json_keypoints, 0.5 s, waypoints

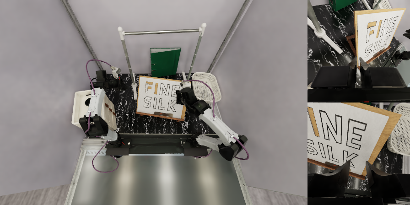R 277 -184 256, 82 9 -56, 12 -99 2, 42. L 368 224 280, 54 -70 -47, -56 -71 42, 4. Camera -175 0 959, 51 2 -86, 0 -100 -2
{"right": {"points": [178.3, -195.1, 323.5, 273.2, -153.4, 255.7, 280.8, -214.5, 256.7]}, "left": {"points": [303.4, 308.1, 335.9, 361.4, 215.4, 285.1, 374.8, 232.4, 275.0]}}

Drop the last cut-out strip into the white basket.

{"right": {"points": [218.6, 28.6, 318.8, 334.4, 42.8, 277.1, 325.6, -18.1, 277.4]}, "left": {"points": [302.4, 306.6, 334.9, 357.3, 211.0, 286.0, 371.1, 227.7, 275.0]}}
